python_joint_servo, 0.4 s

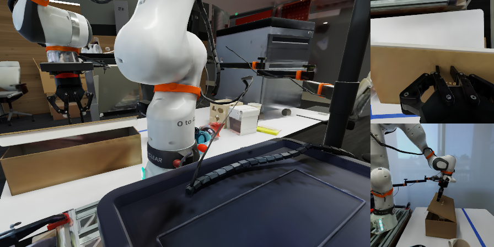R joints 30 -5 -8 -145 6 126 23, 348 168 187, -27 0 -96, 8 100 -2, 33. Camera -372 213 376, 79 -54 -31, -56 -83 0
arm.servo_j([0.526, -0.089, -0.134, -2.522, 0.109, 2.197, 0.394])
arm.gripper.move(0.033)

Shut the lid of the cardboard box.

arm.servo_j([0.534, -0.010, -0.127, -2.560, 0.157, 2.331, 0.377])
arm.gripper.move(0.032)
